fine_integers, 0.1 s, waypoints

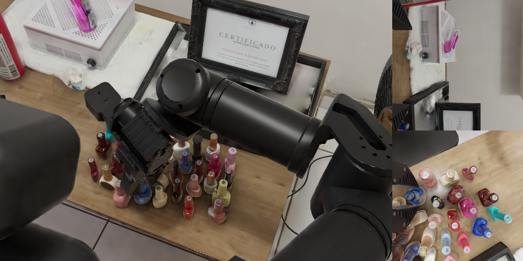R 332 -4 67, 9 15 -98, 87 -50 1, 28. L 382 240 144, 96 -13 -25, -13 -99 0, 108. Camera -41 -225 871, 54 17 -83, 32 -95 2
33201,-423,6747,-26416,-15292,-2352,2838,38154,23953,14394,24202,-1626,18729,10780

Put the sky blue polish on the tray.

33139,-389,6711,-26403,-15274,-2322,2484,38154,23952,14393,24202,-1627,18729,10780
